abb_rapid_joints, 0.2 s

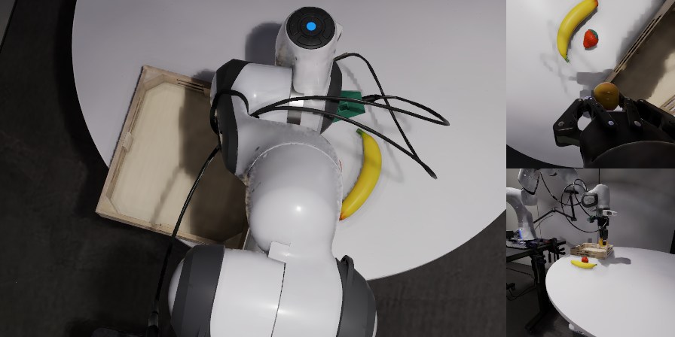R joints -4 42 7 -99 -7 142 -22, 676 32 127, 3 0 -100, -50 87 -1, 52. Camera 233 4 1460, 22 5 -98, 24 -97 0
MoveAbsJ [-3.7,42.0,7.0,-98.6,-7.0,142.1,-22.5], vmax, fine, tool0;
g_MoveTo 52.3;

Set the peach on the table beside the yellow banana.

MoveAbsJ [-6.0,45.9,7.0,-91.6,-6.9,137.4,-26.5], vmax, fine, tool0;
g_MoveTo 12.5;
